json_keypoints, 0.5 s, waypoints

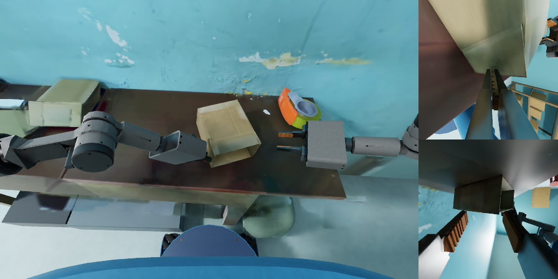R 438 -221 84, 28 90 -34, -96 29 -1, 43. L 391 6 61, 9 -72 -69, -19 -70 69, 0. Base. Head 0 57. Camera 148 0 545, 54 0 -84, 0 -100 0
{"right": {"points": [404.7, -328.4, 124.7, 468.8, -229.9, 84.7, 408.1, -211.2, 84.0]}, "left": {"points": [380.0, 91.6, 143.8, 388.9, -1.3, 67.6, 392.6, 12.6, 53.7]}, "base": [0.0, 0.0, 0.000], "head": [0.001, 0.999]}

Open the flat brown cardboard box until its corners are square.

{"right": {"points": [390.8, -341.5, 100.8, 462.7, -242.8, 78.6, 403.8, -220.2, 78.3]}, "left": {"points": [374.0, 62.3, 144.6, 382.8, -30.5, 68.4, 386.5, -16.6, 54.5]}, "base": [-0.2, 0.1, -0.001], "head": [0.000, 0.998]}
